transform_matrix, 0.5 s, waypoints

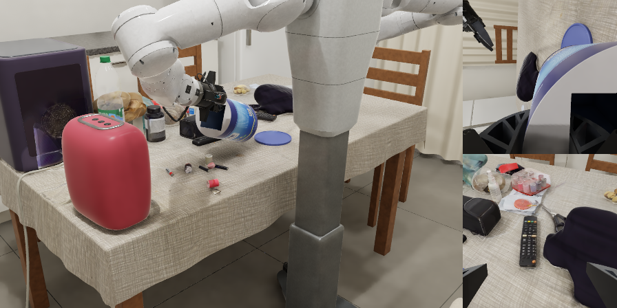R 362 -406 208, 75 33 -58, 40 -92 -1, 89. L 332 42 182, 21 -90 -37, -10 36 -93, 26. Camera -684 958 577, 67 -63 -39, -68 -73 0
right matrix: 0.532 0.396 0.748 0.362 0.220 -0.918 0.330 -0.406 0.818 -0.010 -0.576 0.208; gripper: 0.089
left matrix: -0.972 -0.104 0.210 0.332 -0.233 0.359 -0.904 0.042 0.019 -0.928 -0.373 0.182; gripper: 0.026

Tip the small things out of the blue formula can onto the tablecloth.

left matrix: -1.000 -0.024 0.018 0.334 -0.030 0.840 -0.541 -0.013 -0.002 -0.542 -0.841 0.200; gripper: 0.000
